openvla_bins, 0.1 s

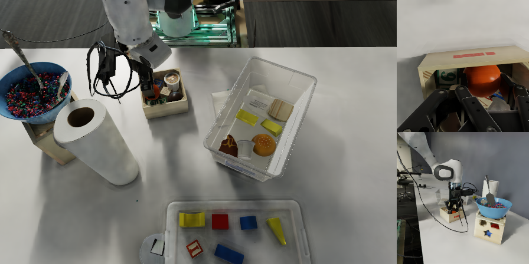R -145 -132 776, 2 46 89, -13 -88 45, 44. Camera 670, -1 -48 -88

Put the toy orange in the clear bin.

128 124 121 128 128 128 14
